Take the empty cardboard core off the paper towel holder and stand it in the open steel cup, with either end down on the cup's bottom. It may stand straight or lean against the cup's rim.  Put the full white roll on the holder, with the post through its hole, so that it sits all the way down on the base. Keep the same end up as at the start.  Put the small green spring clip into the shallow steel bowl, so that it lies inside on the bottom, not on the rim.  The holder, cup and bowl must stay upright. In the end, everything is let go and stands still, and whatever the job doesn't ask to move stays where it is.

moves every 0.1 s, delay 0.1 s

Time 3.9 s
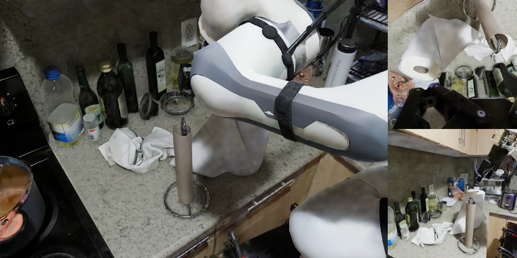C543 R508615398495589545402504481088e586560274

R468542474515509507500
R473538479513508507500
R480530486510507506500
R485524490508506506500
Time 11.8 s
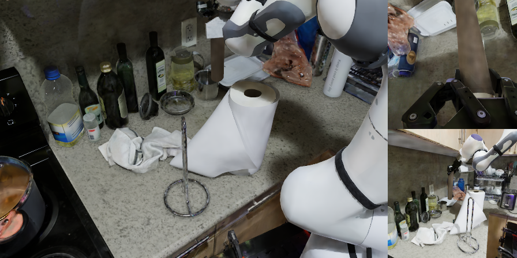C543 R519615495494566575401504490047e562540347

R485526557503496505490
R482517546503497504490
R480511536503497503490
R477501522503497503490
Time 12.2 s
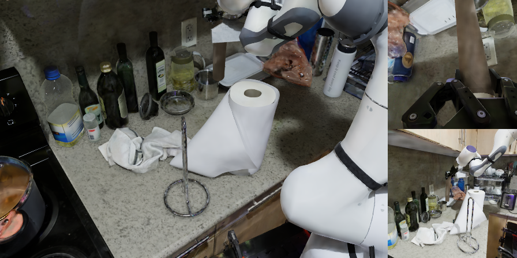C543 R522627512492565576401501489047e569547367

R476494512503497502490
R477490504503497501490
R478488500502497501490
R479488499502497501490
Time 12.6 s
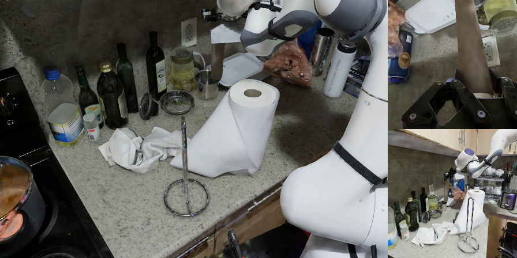C543 R521628515491564576401501488047e569550372

R479489498502497501490
R482491498
R489494498
R497497498
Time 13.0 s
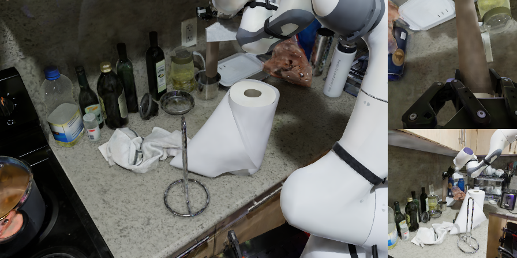C543 R516626515489563577401500486047e568550372

R502498499
R503499499
R502499498
R501499498
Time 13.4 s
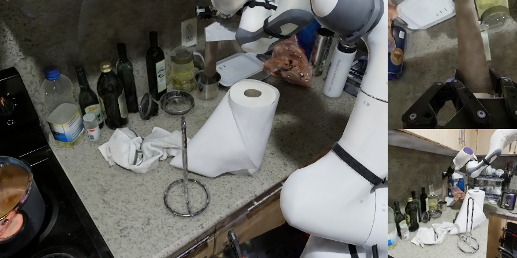C543 R516626515489562577401500486047e568550372

R500499498
R500500498
R500500498
R500501498
R500501498
R500501498
R499511501498501500490
R498521505497501500490
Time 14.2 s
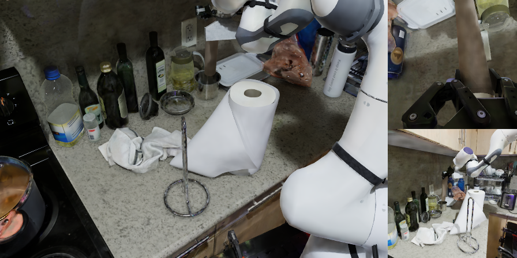C543 R516625515489562577401500486047e568550372

R496532511495501499490
R496541518493500499490
R495544524492500499490
R494542530491499499490
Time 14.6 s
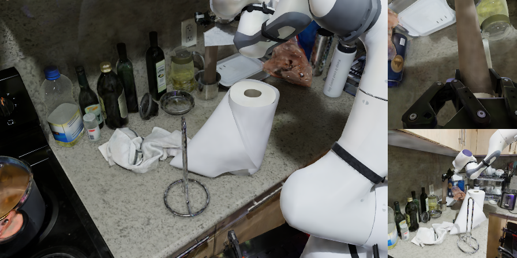C543 R516633515490566574401499487047e568552374

R494537532491499498490
R493533533491499498490
R493527530492499499490
R493523528493499499490
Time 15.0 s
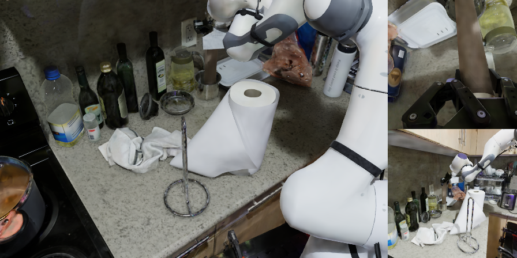C543 R515643520491573568401500487047e569558382

R495519524494498499490
R496516521495498499490
R497512518496499500490
R498510515497499500490
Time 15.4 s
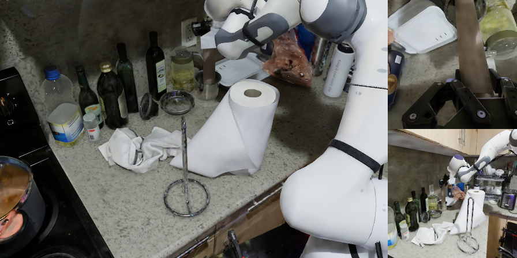C543 R514648524491576564401500487047e570563387

R499508513
R499506511
R499505510498499500529
R499505509498499500529
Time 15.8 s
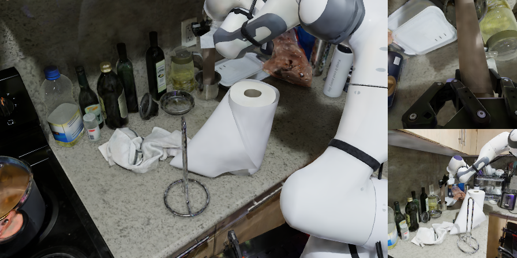C543 R514649526491577563401499487047e570565389

R499505508499499500529
R500504507499499500521
R500504505499500500512
R500502503
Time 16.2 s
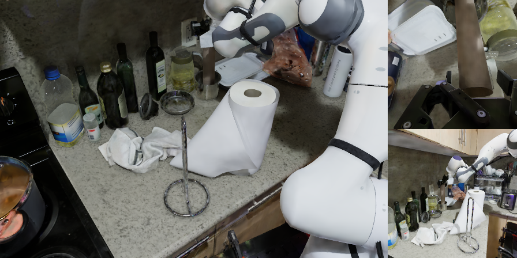C543 R514650527491577563401500486074e570566390

hold
hold
hold
R501499498
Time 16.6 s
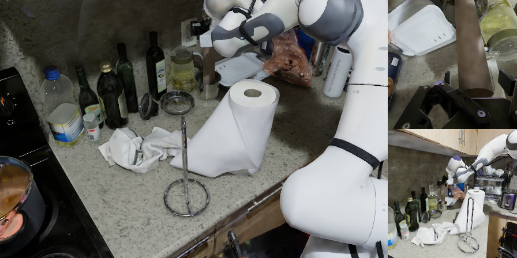C543 R513650528491578562401499486076e570567391

R501499498
R501499498
R501499498
R501499498
R501499498
R501499498
R503497483
R505494468
R510489448500501500487
R514485433501502500487
R522481424500508501489
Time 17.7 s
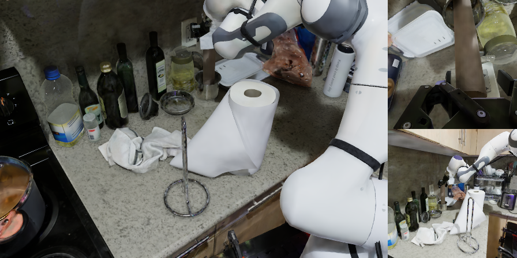C543 R513648520491578562401499486063e570561384

R529479419498515501500
R534476418497519501500
R537475418497522501500
R539475419497523500500
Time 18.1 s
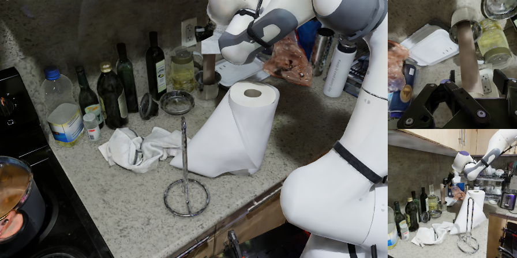C543 R518643503496580560400497497062e568549370

R540476419497524499500
R539477420498524499500
R538477420498524500500
R536480420498524500500
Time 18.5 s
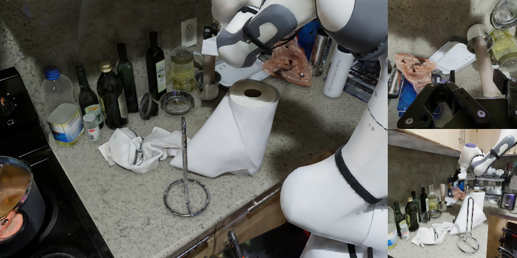C543 R528637483509582556402497519062e561540347

R534481420498524500500
R532484421499523500500
R530485422499523500500
R528489424500523500500
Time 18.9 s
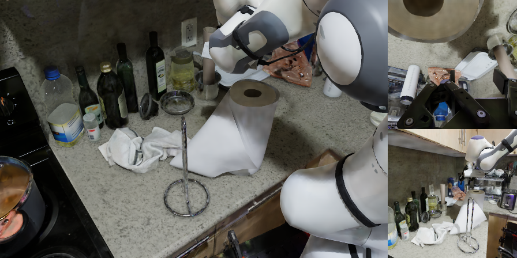C543 R537632458522585547410499543062e555539321

R525492426500522501500
R521495435501520501500
R519497443501518501500
R515498457501514501500
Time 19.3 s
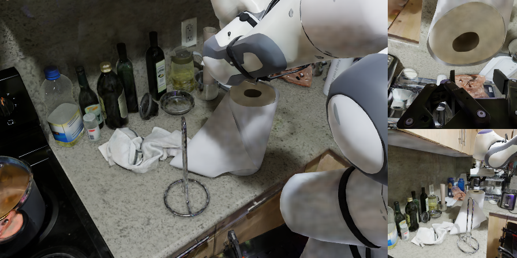C543 R542630440530586540419501559062e553542304

R512499467501511501500
R508500481502508502500
R505500490502505502500
R504501496501503502500
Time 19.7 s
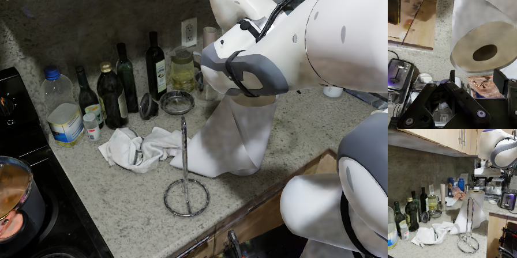C543 R545630430534586537425501566062e553546294

R502501499501503501500
hold
hold
hold
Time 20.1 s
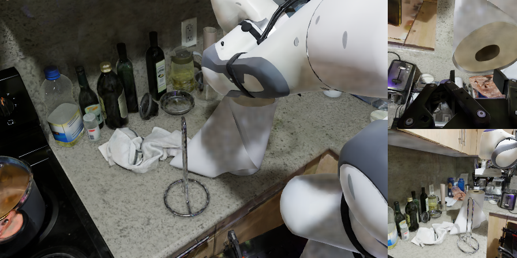C543 R545630430534586537426500567062e553546293

hold
hold
hold
hold
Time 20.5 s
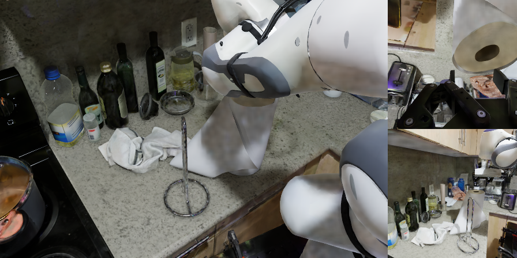C543 R545630429534587537427499568062e553546293

hold
R503511500500499500508
R505523499500499500508
R504532500500499500507
R502536502
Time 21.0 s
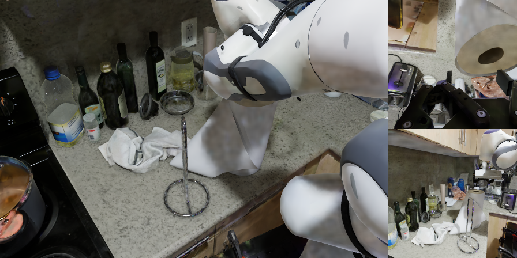C543 R546633428534587536427500568071e553546294

R499532503
R498526504
R498519506
R499515507
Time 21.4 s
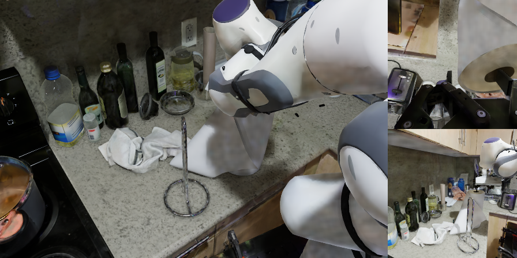C543 R546643427534587536427501568071e553544297

R500511507
R500508506
R501506505
R501504505
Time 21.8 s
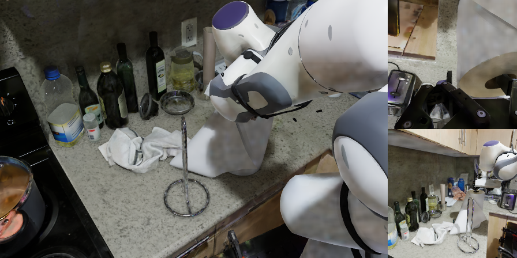C543 R546645428534587536427500568071e553544299

R501503505
R501503505
R500503505
R500502504
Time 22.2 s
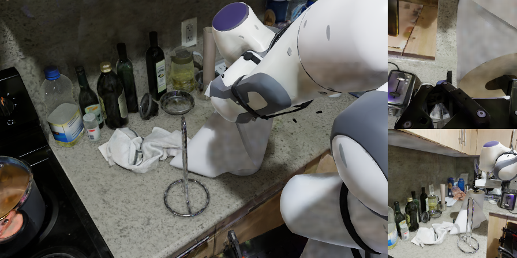C543 R546646428534587536427500568071e552544299

R499502504501500500460
R497500505501500500460
R497500504500500500460
R498500502500500500460
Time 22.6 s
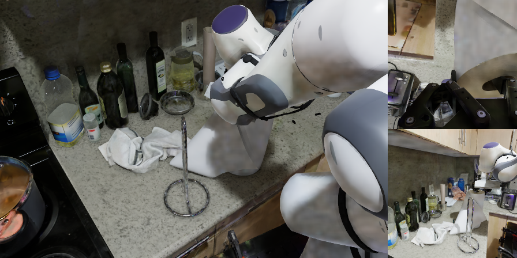C543 R546646429534586537426499568054e551544300

R498499502500500500460
R499499501499500500461
R499500500499501500467
R499500500499501500467
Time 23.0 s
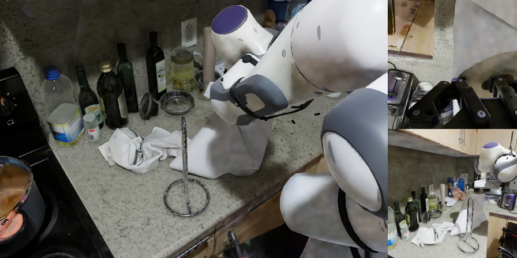C543 R546646430534586538426499567034e551544300

R499485500499501500467
R499470500
R499455500
R498444500
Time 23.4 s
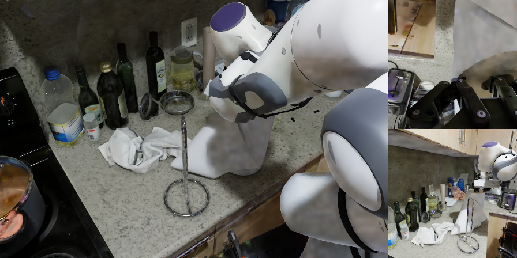C543 R546644430535586537427500568034e551544300

R497439498
R497438496
R497453494
R497469493
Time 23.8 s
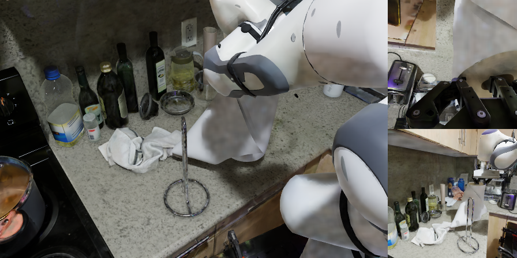C543 R547630431536586537428500569034e553545296

R496483493499498502490
R496490493499498502490
R496491493499498502490
R497491495
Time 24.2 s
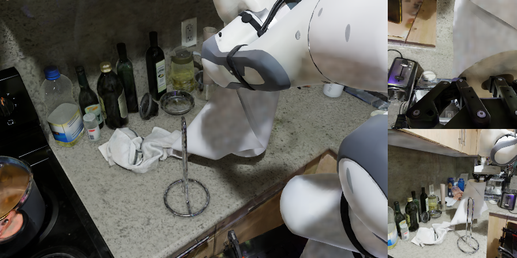C543 R546626431535586537428500569034e553546294

R499492496
R500495498
hold
hold
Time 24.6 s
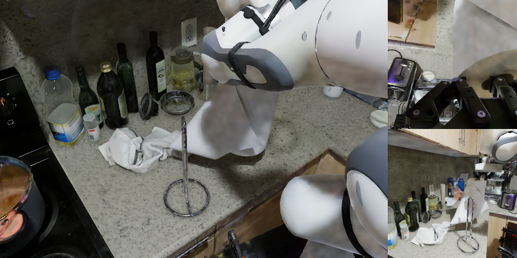C543 R546623430534586537427499568033e554547292

R500502501
R500503501
R500503501
R500503501
R500503501
R500502501
R500502501
hold
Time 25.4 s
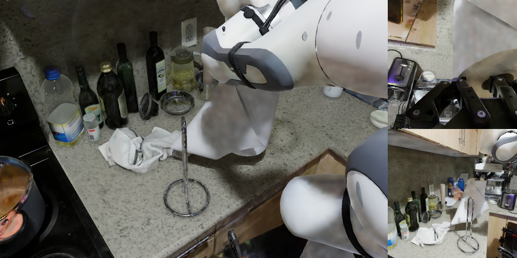C543 R546624430534586537427500568033e554547292

hold
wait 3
R498483499500499500490
R496467498500497500490
R493445496500496500490
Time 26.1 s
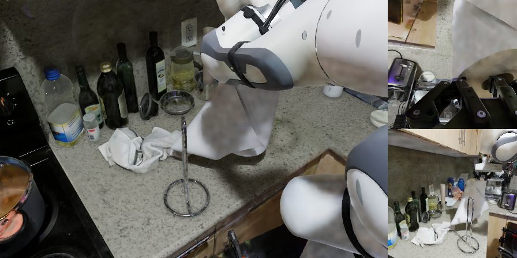C543 R545622430534586537426500568033e555547291

R491430492500495500490
R489421490500494501490
R488419488500494501490
R488421488499493501490
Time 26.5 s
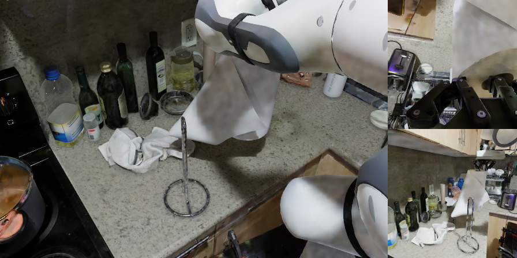C543 R543604429532586540424499565033e556548288

R488422489498493501490
R486424488498493501490
R483425487498493501490
R473431482498488501490
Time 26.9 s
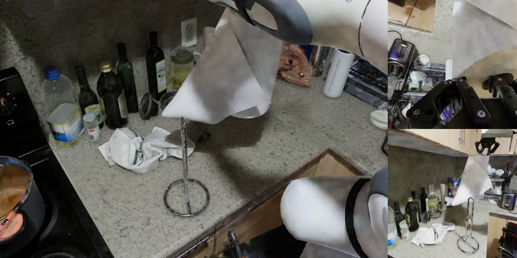C543 R540578425529586542420498559033e558549286

R465436478497482501490
R453454471497475501490
R445468466497470502490
R442483462497468502490
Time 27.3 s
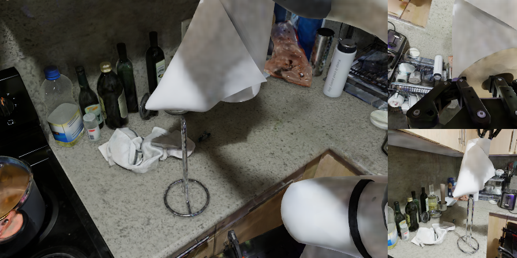C543 R527563418519586547409498541033e562549286

R443492458498467501490
R451495461498472501490
R458498465499477500490
R469500474499482500490
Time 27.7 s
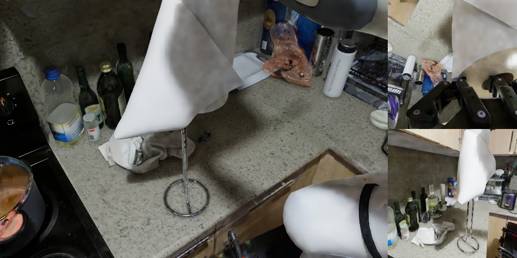C543 R511560408505587549401497515033e569550284

R477501480499486500490
R486501488500491500490
R493501494500495500490
R498501497500497500490
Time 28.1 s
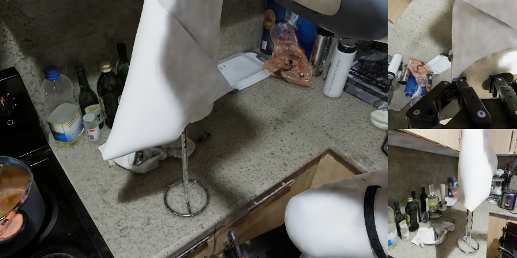C543 R504560402499588548400497502033e572551283

R499500498
hold
hold
hold
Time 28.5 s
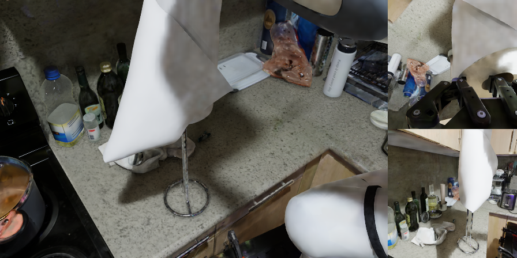C543 R504561402498588548400497501033e572551283

hold
hold
hold
hold
